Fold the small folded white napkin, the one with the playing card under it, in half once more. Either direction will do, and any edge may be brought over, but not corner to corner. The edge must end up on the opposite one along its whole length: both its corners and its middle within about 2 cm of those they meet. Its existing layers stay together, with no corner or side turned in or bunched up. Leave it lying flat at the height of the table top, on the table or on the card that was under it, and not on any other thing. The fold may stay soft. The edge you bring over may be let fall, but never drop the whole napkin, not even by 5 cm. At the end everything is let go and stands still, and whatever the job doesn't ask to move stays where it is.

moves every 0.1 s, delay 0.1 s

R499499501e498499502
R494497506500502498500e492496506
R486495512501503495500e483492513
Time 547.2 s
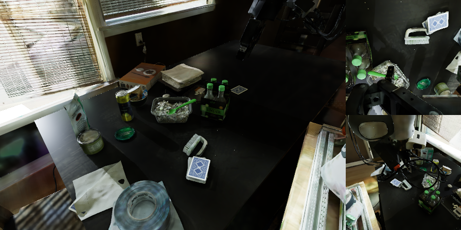C537 R549558385470595491453477415088e643458306

R475491520502505492500e470487521
R462489527503507489500e455482531
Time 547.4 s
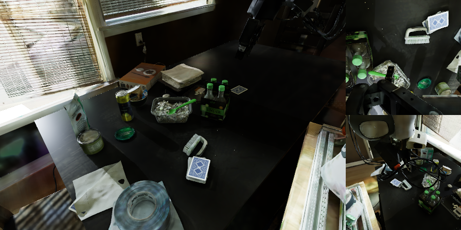C537 R547557386471595491451477416088e642458307

R447490531504509487500e440480539
R432493532504509485500e426481545
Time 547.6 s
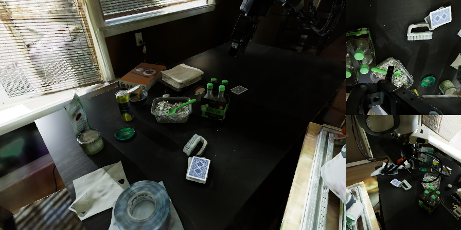C537 R544556388473596493449479417088e639457309

R416498529505510484500e413485549
R400505523505510484500e402492551
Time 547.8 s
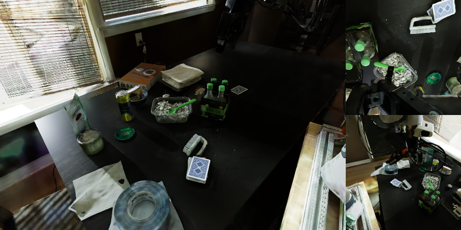C537 R534553392479598497443485419088e629453315

R386514512506510485500e393501549
R374524499506510487500e387512546
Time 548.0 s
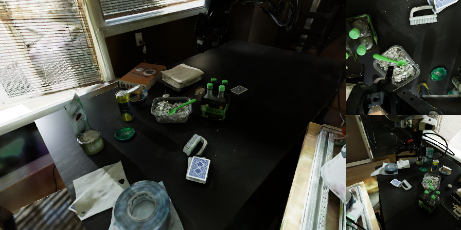C537 R524553393484599500439490421088e621452319

R366534484505510489500e384523541
R402529489503508492500e414522531
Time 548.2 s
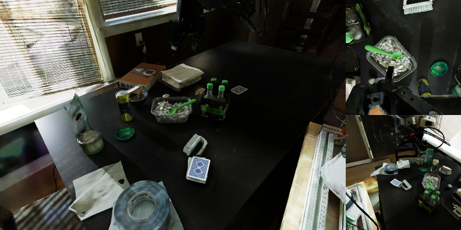C537 R502556391491600505435498424088e603453326

R402535480502508494500e415531526
R401541467502509495500e415539519
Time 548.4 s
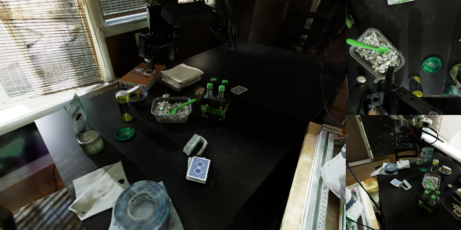C537 R486562386495600506433501426088e589456330

R390549447502510496500e410550514
R415539455501507497500e431541510
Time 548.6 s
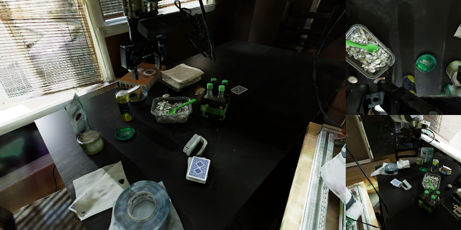C537 R473568380496600507430502429088e579460332

R416547446500508497500e430549506
R421552441499510498500e433555503
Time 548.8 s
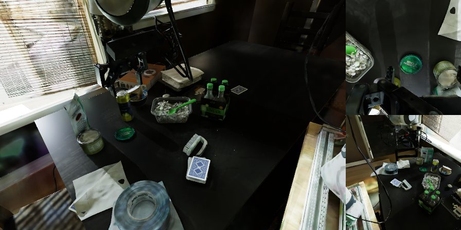C537 R459575370498600507428503431088e568466333

R420557431498511499500e433563499
R424563422497512499500e436569495
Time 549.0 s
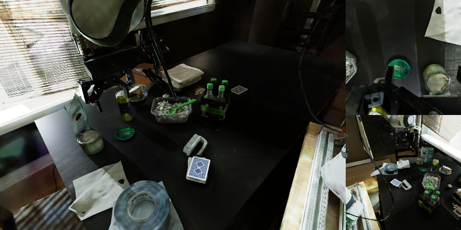C537 R449582360499600506425503434088e560473333

R434563423497512499500e442569492
R446557432497512499500e452566492
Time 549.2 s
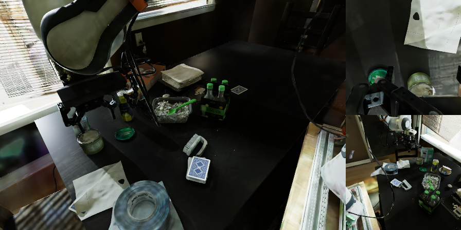C537 R440592346499600504422502438088e551481332

R457546446497511499500e462558492
R467534461497509500500e473547494
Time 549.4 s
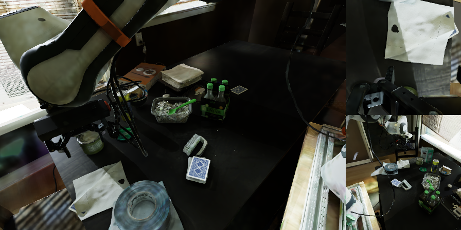C537 R434600337500600503420501440088e546488330

R476520478498507500500e482534497
R484508491500505500500e489521499
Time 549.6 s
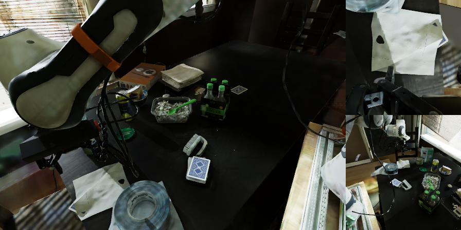C537 R429608327500600500417500444088e541496329

R490500500500504500500
R493496502
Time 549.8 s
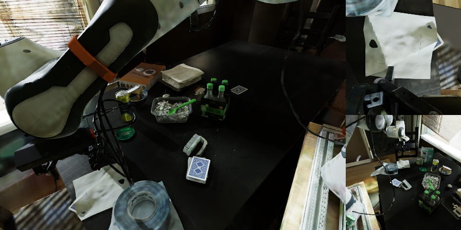C537 R427610326500600500416499446088e539499328

R496495502
R497496502
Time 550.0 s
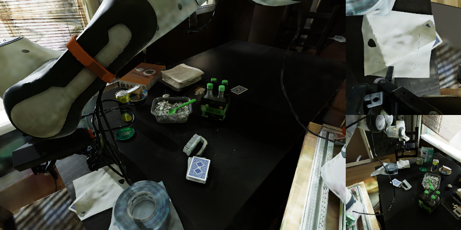C537 R427610326499600500415499447088e539499328

R498497501
R498498501
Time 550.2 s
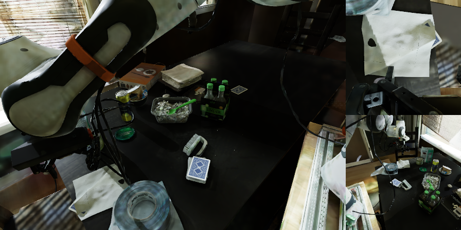C537 R426609326499600500415499447088e539499328

hold
hold
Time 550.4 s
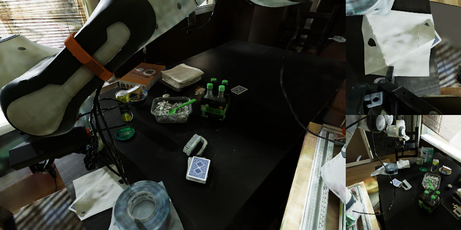C537 R426608326500600500415500448088e539500328

hold
hold
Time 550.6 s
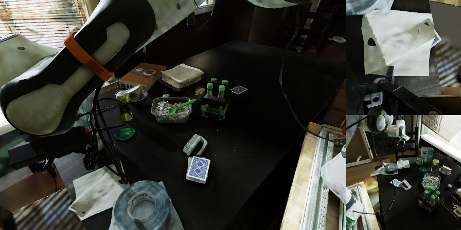C537 R426608326500600500415500448088e539500329

hold
hold
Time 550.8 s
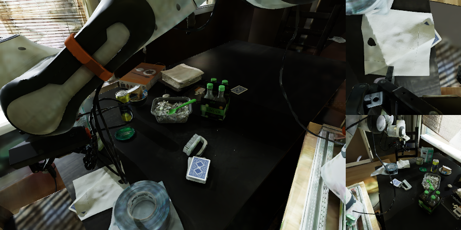C537 R426609326500600500415500448088e539500329

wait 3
R497513495501499499468
R494527491501499500468
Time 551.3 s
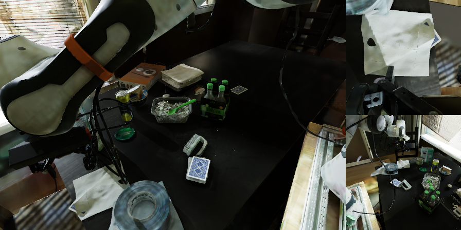C537 R426609326500600500415500448088e539500329

R490537487501499500472
R488546485500500500460
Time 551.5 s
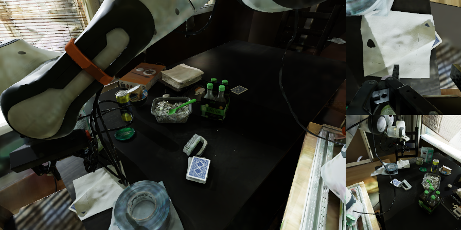C537 R426612325501600500415501448069e538502329

R484550484500500501463
R483545487501500502473
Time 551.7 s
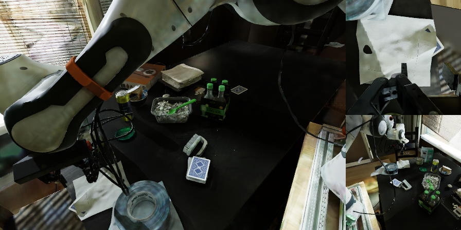C537 R426618323502600499415502447049e536507328

R483546491501500503483
R485546494501500503493
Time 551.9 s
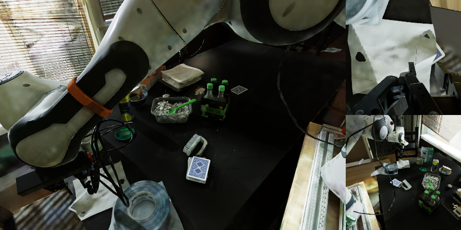C537 R425625321503600499415502447031e534513327

R487536497502500503500
R488527500502500503500
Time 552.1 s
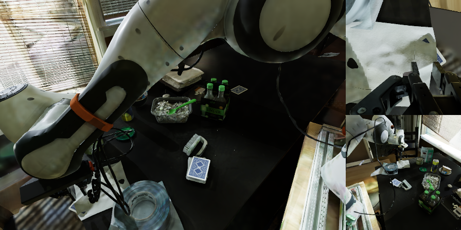C537 R424631320503600498415502447027e533518326

R488518501502500503500
R489509501502499503473
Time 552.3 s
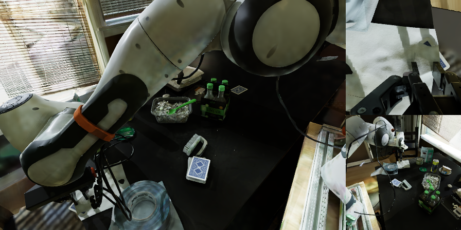C537 R424636319503600498415502448027e532522326

R490504501502499503473
R492502500502499503477
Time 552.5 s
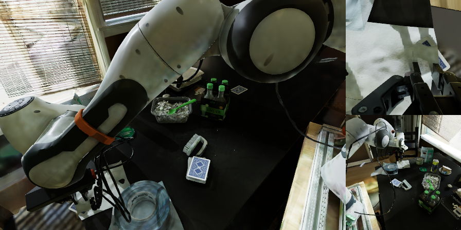C537 R423637320503600498415501448018e532524326

R494501500502499503486
R495501500502499502492
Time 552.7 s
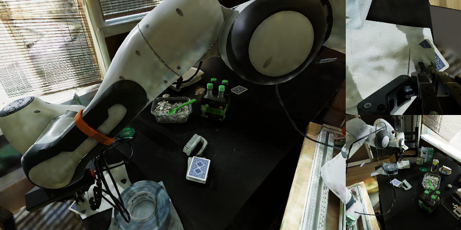C537 R423637320502600498415501448008e532524326

R495501500502499502492
R496502500502499502492
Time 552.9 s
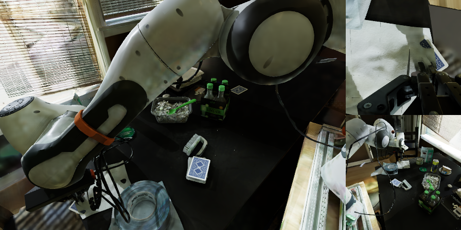C537 R422637320502600498415501448008e532524326

R497502500
R498501500
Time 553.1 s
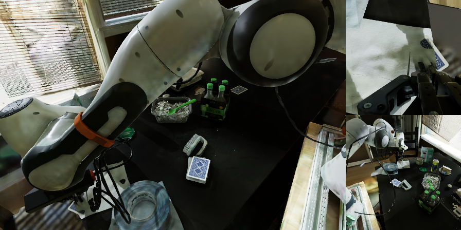C537 R422637320501600500415500447008e532524325

hold
hold
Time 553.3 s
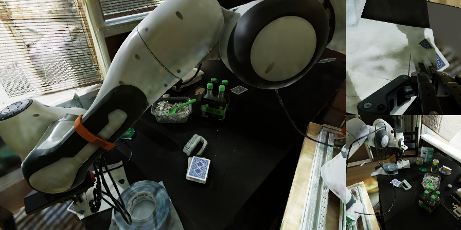C537 R421638320500600500415500447008e532524325

R502486502496500507492
R504473503492500515492
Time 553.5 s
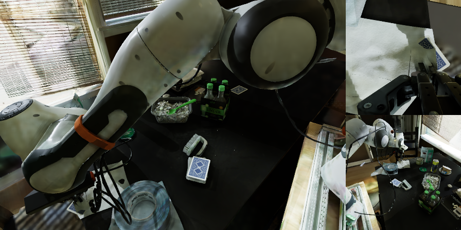C537 R421638320499600501415499447008e532524325

R517461508488500520492
R534450512485499520492
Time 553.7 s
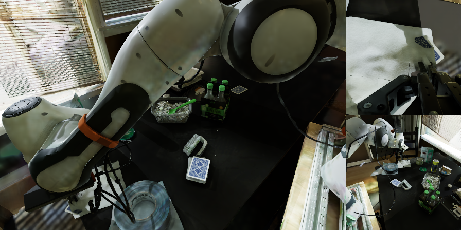C537 R417636321489599498415489448008e532521327

R550449516485498520492
R563455515485496519492
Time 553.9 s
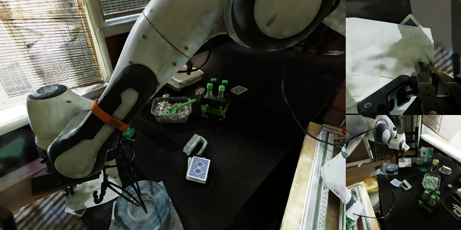C537 R415629324474596491417473451008e535512333

R566472507488495514492
R560484498491495510492
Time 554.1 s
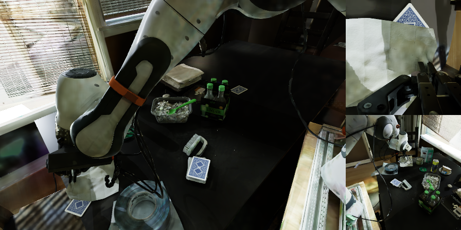C537 R419623330464592485421461454008e540504341

R545486494494495507492
R531485491496496506492
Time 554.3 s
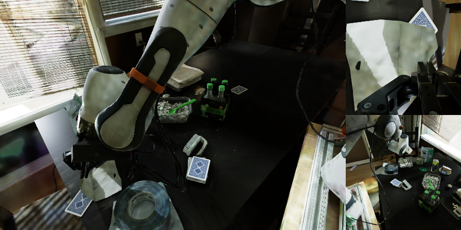C537 R426623332459589480423455455008e544500348

R523484491496496506492
R519484493496496506492
